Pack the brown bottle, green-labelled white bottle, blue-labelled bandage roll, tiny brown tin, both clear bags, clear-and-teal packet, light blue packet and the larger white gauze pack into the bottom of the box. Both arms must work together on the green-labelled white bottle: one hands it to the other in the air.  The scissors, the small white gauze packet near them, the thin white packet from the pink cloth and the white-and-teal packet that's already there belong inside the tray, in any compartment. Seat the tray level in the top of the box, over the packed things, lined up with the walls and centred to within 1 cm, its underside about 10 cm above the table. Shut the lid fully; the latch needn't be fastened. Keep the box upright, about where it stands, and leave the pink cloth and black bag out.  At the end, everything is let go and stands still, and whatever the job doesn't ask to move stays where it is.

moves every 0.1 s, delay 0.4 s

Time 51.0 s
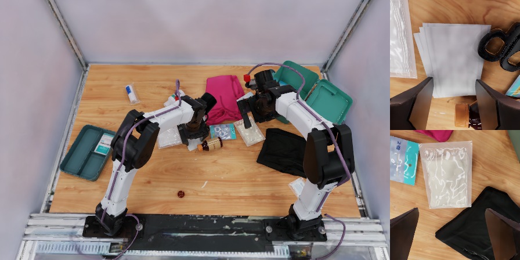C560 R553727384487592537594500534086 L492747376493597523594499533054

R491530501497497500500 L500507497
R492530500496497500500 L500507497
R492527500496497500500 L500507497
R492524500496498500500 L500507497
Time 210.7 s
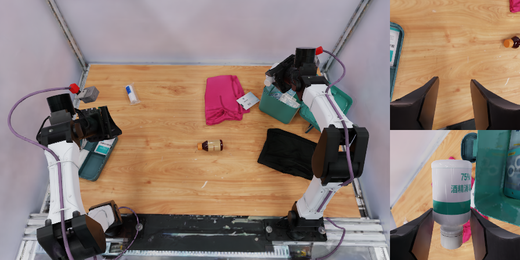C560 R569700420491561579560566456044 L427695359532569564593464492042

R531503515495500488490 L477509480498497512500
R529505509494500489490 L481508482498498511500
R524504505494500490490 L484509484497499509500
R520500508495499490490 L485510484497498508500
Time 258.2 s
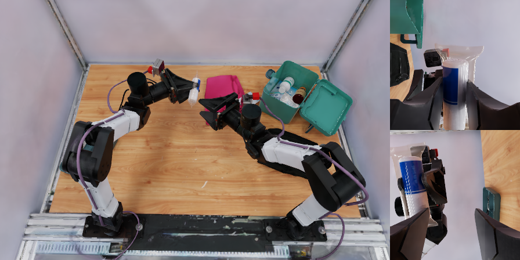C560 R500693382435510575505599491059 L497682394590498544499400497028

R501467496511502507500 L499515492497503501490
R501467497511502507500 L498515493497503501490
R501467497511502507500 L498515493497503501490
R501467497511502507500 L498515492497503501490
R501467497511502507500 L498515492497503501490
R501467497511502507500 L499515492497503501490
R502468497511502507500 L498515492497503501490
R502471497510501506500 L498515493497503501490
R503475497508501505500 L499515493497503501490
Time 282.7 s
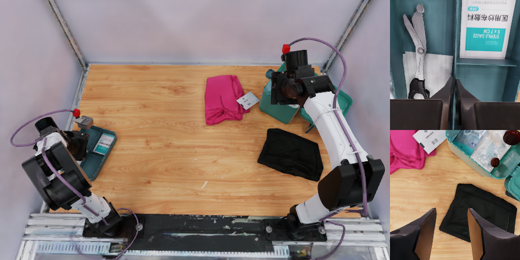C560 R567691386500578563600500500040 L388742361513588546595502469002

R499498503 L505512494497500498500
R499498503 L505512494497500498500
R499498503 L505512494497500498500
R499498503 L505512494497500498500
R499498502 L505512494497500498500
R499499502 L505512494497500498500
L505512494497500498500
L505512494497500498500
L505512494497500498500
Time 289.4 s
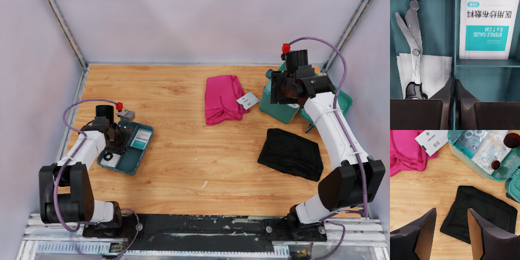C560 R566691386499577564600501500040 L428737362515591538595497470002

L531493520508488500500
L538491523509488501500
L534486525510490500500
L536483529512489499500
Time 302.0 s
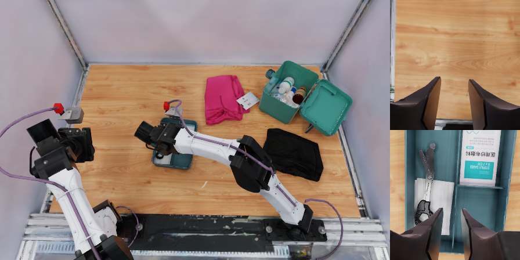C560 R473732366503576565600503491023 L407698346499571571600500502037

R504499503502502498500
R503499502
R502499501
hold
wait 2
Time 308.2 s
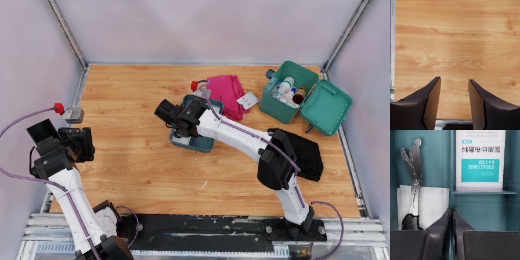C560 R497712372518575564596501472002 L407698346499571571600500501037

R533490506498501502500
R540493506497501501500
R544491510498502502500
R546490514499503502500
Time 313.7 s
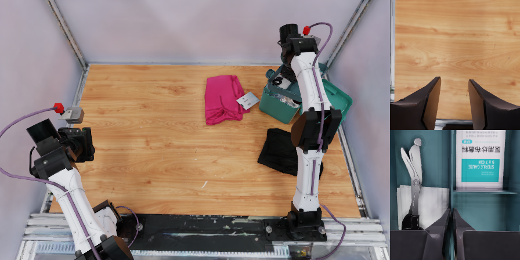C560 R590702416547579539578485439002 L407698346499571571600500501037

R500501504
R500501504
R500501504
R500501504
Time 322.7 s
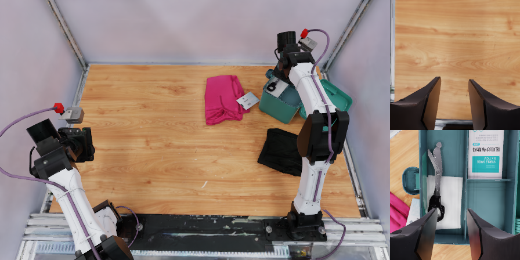C560 R578703420537572558580507440042 L407698346499571571600500501037

R471489506510512499511
R471498505508511498510
R473504504506511497509
R480515506503511496507
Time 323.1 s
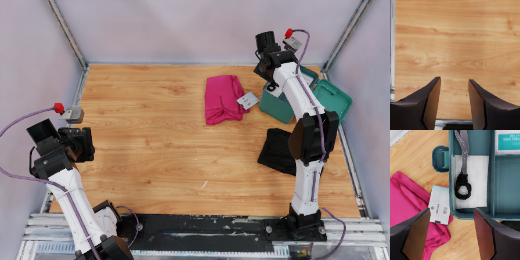C560 R566701420538570560577511438061 L407698346499571571600500501037

R484524504500510495500
R493520502499508495500
R500521502498507494500
R503520503498506494500
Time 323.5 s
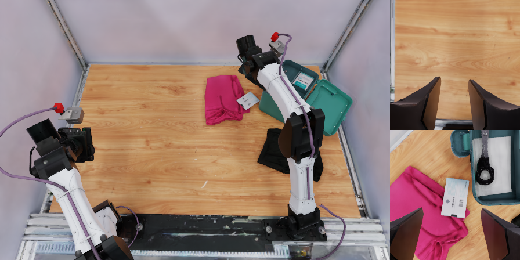C560 R555705421541569560574513434075 L407698346499571571600500501037

R503519505498506494500
R503513505499505495500
R503512504498504494500
R504507502499503495500
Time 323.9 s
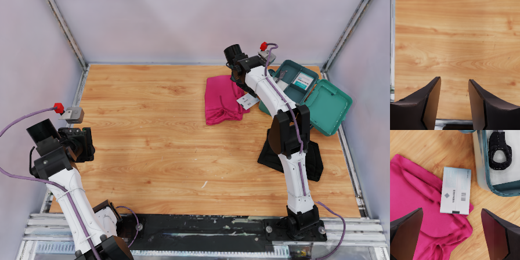C560 R551718421545572552571506430075 L407698346499571571600500501037

R503503504500503495500
R504504503500503495500
R503502504501503496500
R504502503501503496500
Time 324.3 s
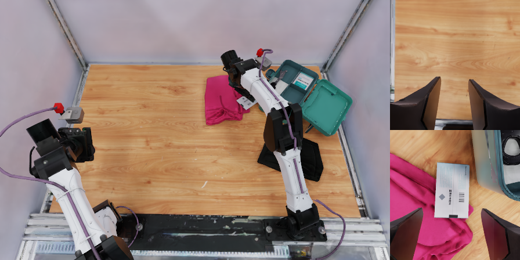C560 R551727421548575546570500428075 L407698346499571571600500501037

R503499503501502496500
R503497504502502496500
R503497505502502496500
R503497504502502496500
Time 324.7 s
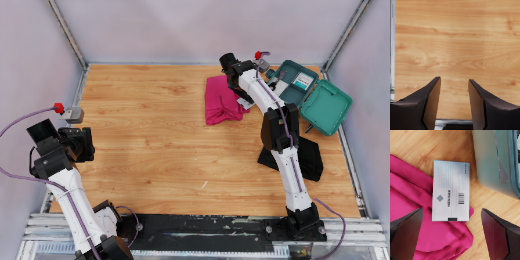C560 R551732421549576543569496428075 L407698346499571571600500501037

R503495505502502496500
R503493504503502497500
R503490504503502497500
R504489504503502497500
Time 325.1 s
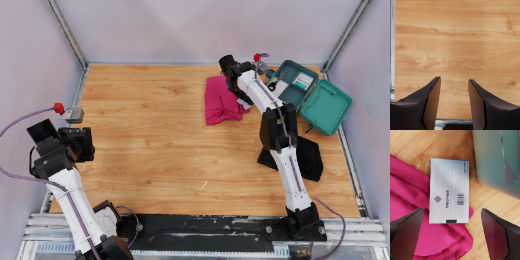C560 R551735421550577541569494428075 L407698346499571571600500501037

R503489504504502497500
R503489504504502497500
R502489504504502497500
R503489504504502497500
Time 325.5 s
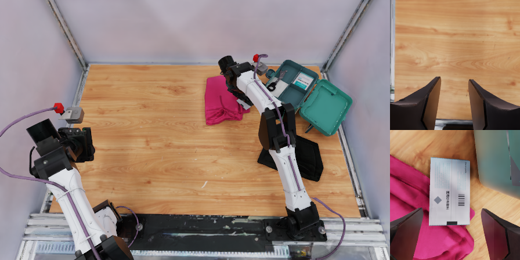C560 R551736421550577540569493428075 L407698346499571571600500501037

R503489504504502497500
R503489504504502497500
R503489504504502497500
R503489504504502497500
R503490504504502497500
R503491503503502497500
R503495502502501497500
R502497500
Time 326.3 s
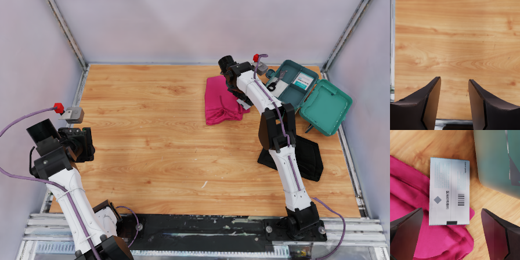C560 R551736421550577540569493428075 L407698346499571571600500501037

hold
hold
hold
R503502502
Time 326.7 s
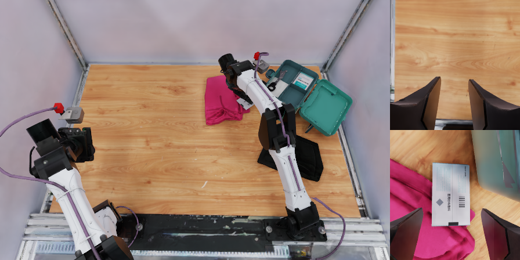C560 R551733422551575542568494427075 L407698346499571571600500501037

R504504504
R504506504
R503508504
R502515505
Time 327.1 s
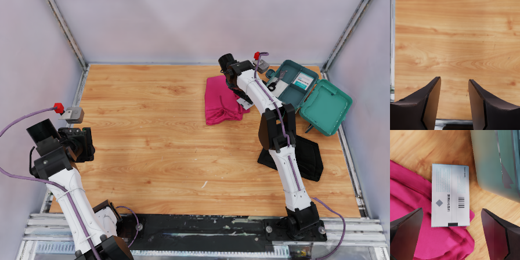C560 R552733422552575542568494427075 L407698346499571571600500501037

R502523505
R502529504
R502532502
R501526504
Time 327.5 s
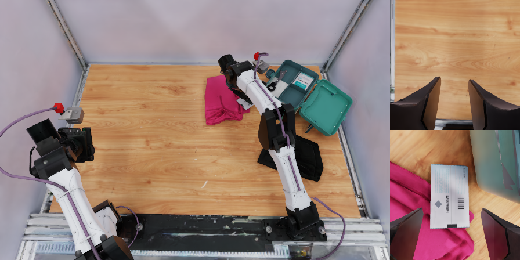C560 R552734422553574541568493427075 L407698346499571571600500501037

R501523506
R501518505
R500522502
R499525499497499501500
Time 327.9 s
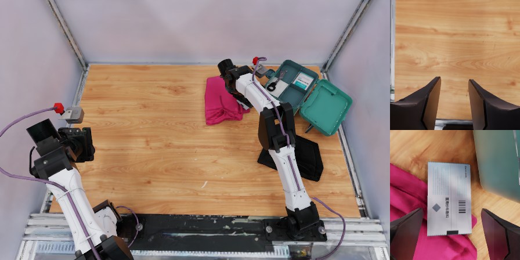C560 R552741422553574541567492427075 L407698346499571571600500501037

R500525497496499501500
R500525496496499501500
R500525496495499501500
R500524495495498501500
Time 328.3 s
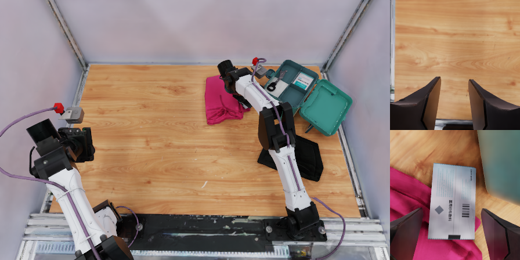C560 R552741424554572544567495426075 L407698346499571571600500501037

R500524494495498501500
R500521494494498501500
R499517493494498501500
R500514492493498501500
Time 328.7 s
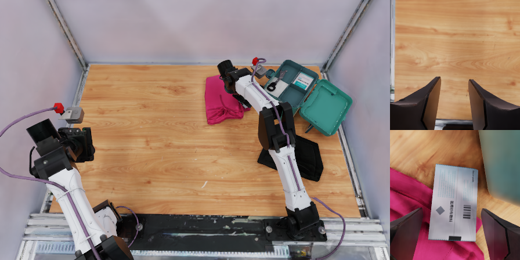C560 R552741425554571545567496426075 L407698346499571571600500501037

R499511492493498501500
R500511492493498501500
R499512492494498501500
R499512493494498502460
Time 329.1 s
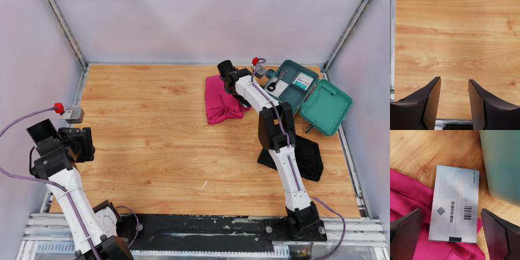C560 R552741425554571545567497426075 L407698346499571571600500501037

R499512493494498502460
R500513492493498501460
R499512493494498502463
R498512495495498502467
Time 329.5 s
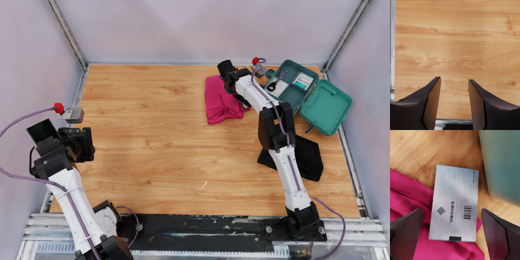C560 R552741425554571545567496426065 L407698346499571571600500501037

R498510496495498502484
R498510496496498502500
R498509496496498502500
R498508497496498502500
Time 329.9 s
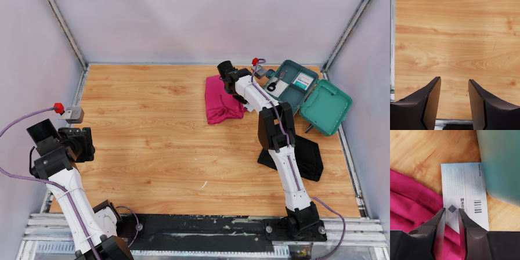C560 R552742424555571544567495426008 L407698346499571571600500501037

R498508497496498502500
R498508497496498502500
R498508497496498502500
R498507497497498502500
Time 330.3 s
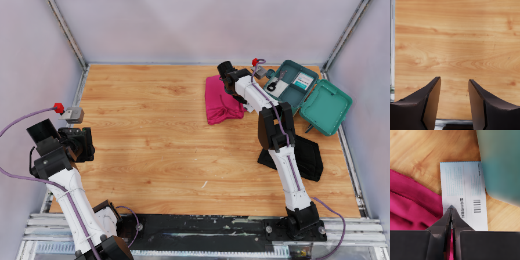C560 R553742424555571543567494426000 L407698346499571571600500501037

R498506498497499502500
R498504498498499502500
R498504498498499502500
R498504498
R499504498
R499504499
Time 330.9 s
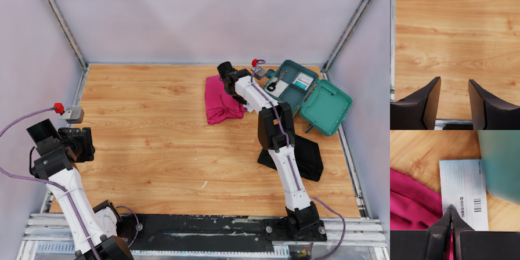C560 R552743423554572543567494426000 L407698346499571571600500501037

R499504499
R499504498
R499503499
R499504498
R499503499
R499503499
R499503498
R499504499
R499504499
R499503499
R499504499
R499503498
R499504499
R499504498
R499503499
R499503499
R499503499
R499503499
R499503499
R499496498
R500488498
R500479498498499501521
R500472499499499500521
R501468500500500499540
R503469498500500499540
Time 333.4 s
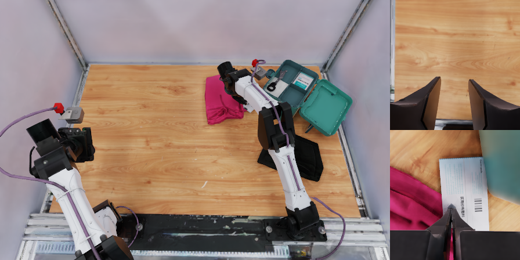C560 R552743423553573542567494426000 L407698346499571571600500501037

R504480496499500498534
R504490495498500498515
R504495496
R503495499
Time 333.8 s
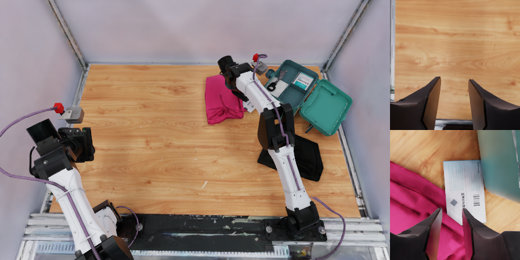C560 R551734424551574543568496427046 L407698346499571571600500501037

R502495501
R502495502
R502495502
R502496502
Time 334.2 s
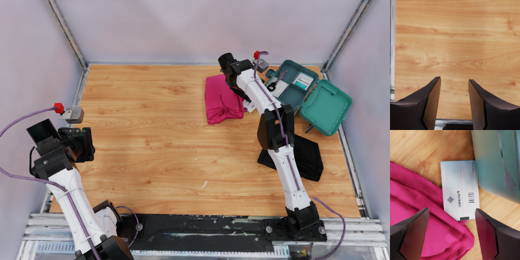C560 R551733423552575541568493427060 L407698346499571571600500501037

R502496502
R502496502
R502496502
R502496502
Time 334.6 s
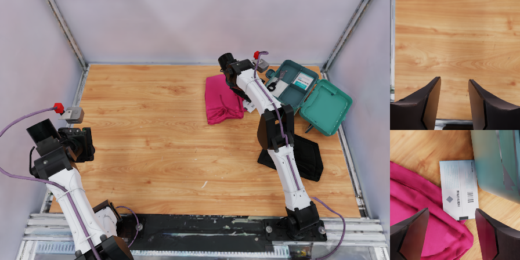C560 R552733422552575541568493427060 L407698346499571571600500501037

R502496502
R502496502
R501496502
R501496502
R501496502
R502496502
R501496502
R501496502
R502496502
R501496502
R501496502
R501496502
R501496502
R501496502
R502496502
R502496502
R501496502
R501496502
R501496502
R501472502506497500500
R502449502511494501500
R502429501515492501500
R500428504516494502500
R498418508520493504500
R499433503516491502500
R501446495511489500500
R501457489506486500488
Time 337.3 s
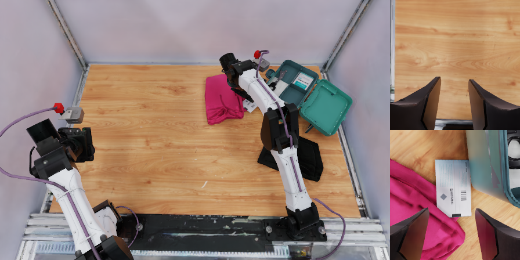C560 R552724421550573547572495431060 L407698346499571571600500501037

R499464487504485500488
R499479481499483500476
R500492478496482499484
R500508474492480498474
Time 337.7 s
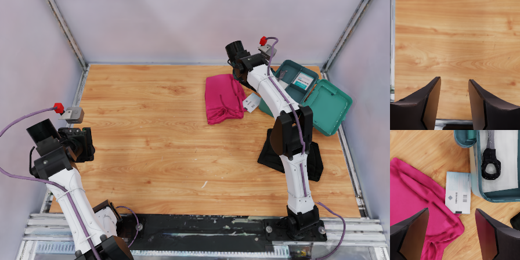C560 R553709420545568558578502437058 L407698346499571571600500501037

R499518473489479498483
R497511483493483499488
R495513487494482500487
R494516489494481500488
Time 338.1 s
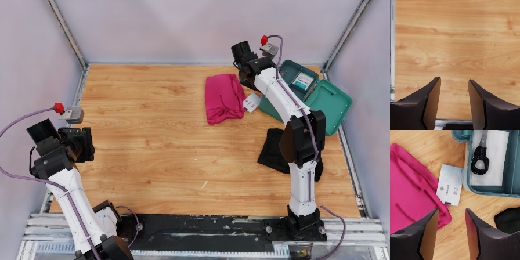C560 R554708412538571559586495450030 L407698346499571571600500501037

R494524489493478500486
R493528493493476500500
R491528501495475501500
R489525506497476502500
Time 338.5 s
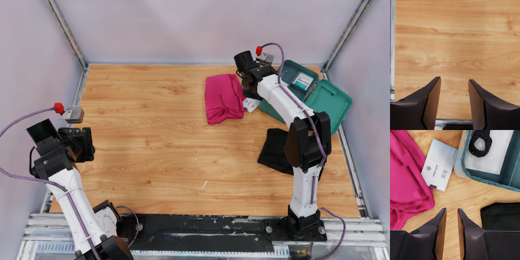C560 R555716405532578554593486466004 L407698346499571571600500501037

R488520510499478502500
R488520511500481502500
R490521510500484502500
R491523508499487502500
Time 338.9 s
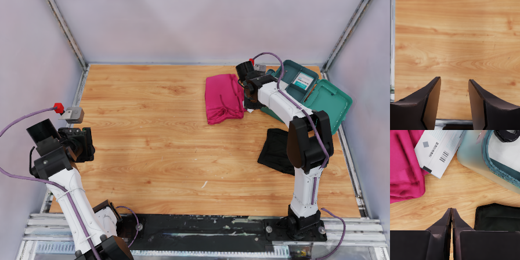C560 R555726402524583550597481485000 L407698346499571571600500501037

R493522507499489502500
R493519506499491502500
R493517505500492502500
R494517504500493502500
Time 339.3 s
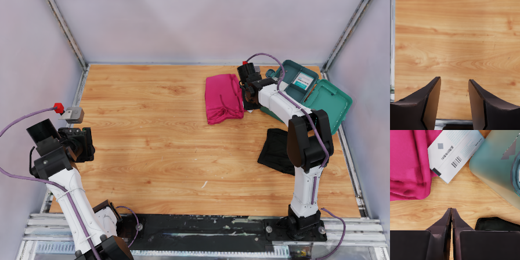C560 R553731404515585551598481503000 L407698346499571571600500501037

R494517504500493502500
R495515504500494502500
R495512503500496502500
R496510501500497503500
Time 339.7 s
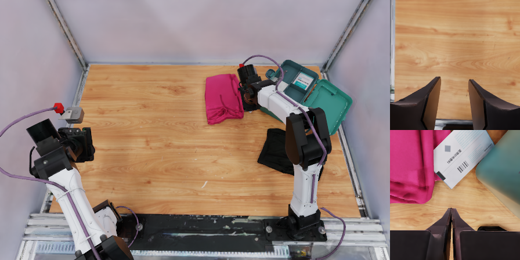C560 R552734406511585551598481509000 L407698346499571571600500501037

R496508501501498503500
R496507501501498503500
R496507501
R496506500
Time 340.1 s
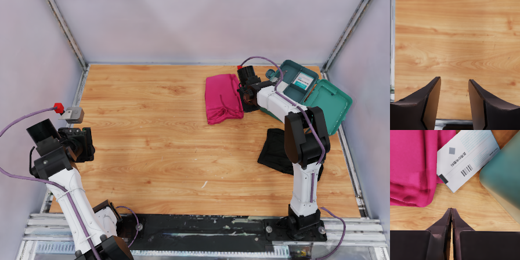C560 R552736406510586551597481513000 L407698346499571571600500501037

R496506500
R496506500
R496506500
R497506500
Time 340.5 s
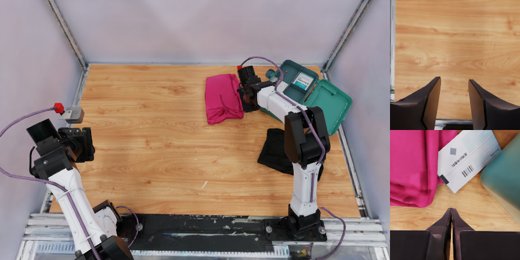C560 R552736406509586551597482514000 L407698346499571571600500501037

R497505500
R498502501
R498500502
R499501502
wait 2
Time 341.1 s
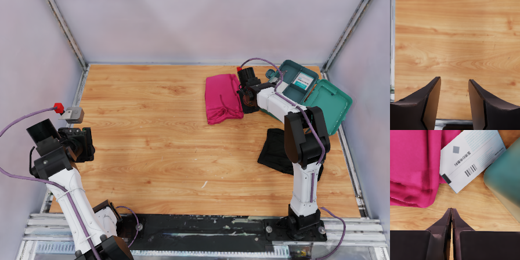C560 R551738406507586550597483515000 L407698346499571571600500501037

hold
hold
hold
hold
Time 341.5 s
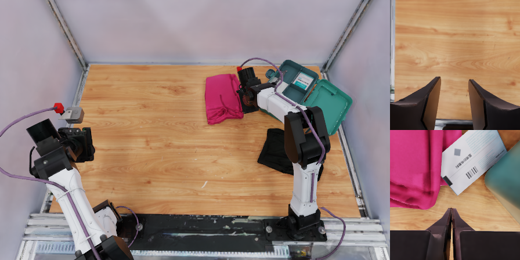C560 R551738407506586551598484515000 L407698346499571571600500501037

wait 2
R500511501
R501523502
R501528502
R500529502
R499523503
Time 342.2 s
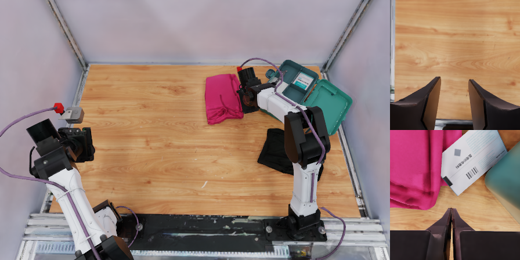C560 R551738407506586551598484515000 L407698346499571571600500501037

R498518504
R498511505
R499512502
R500512499
